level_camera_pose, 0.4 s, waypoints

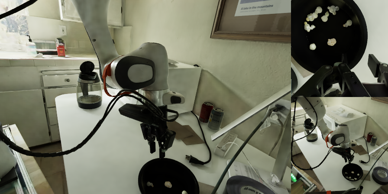R 72 350 398, 14 97 -17, -65 23 73, 40. Camera 444, 3 36 93, 100 -9 0
R518588350514597483435523573040

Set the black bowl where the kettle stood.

R513585351516596477443528577040
